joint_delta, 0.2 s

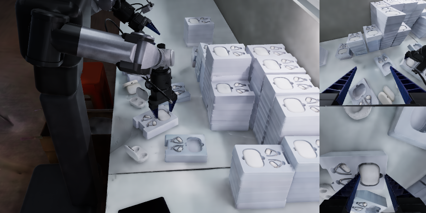R joints -85 -16 98 -69 -79 62 -132, 355 5 42, 1 1 -100, 86 50 1, 71. L joints 24 35 27 -143 56 59 97, 343 312 269, 79 -23 -57, -28 -96 -1, 103. Camera 266 -1056 935, 5 78 -62, 100 -7 0

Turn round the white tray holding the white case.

R508508503514503494495489
